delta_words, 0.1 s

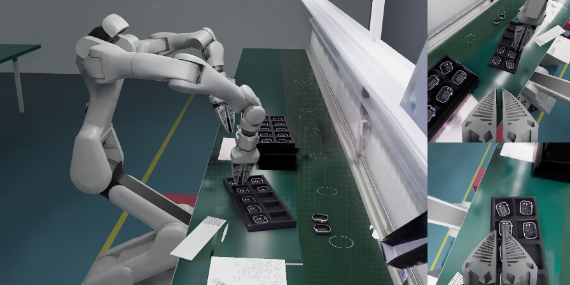R 98 800 1764, -11 94 32, 98 5 19, 13. L 63 679 2027, 20 93 -32, -84 0 -54, 13. Camera 870, 0 34 94, 100 0 0

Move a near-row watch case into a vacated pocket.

R down 3 away 5 tipaway 0 open 2 L right 0 tipaway 0 open 1
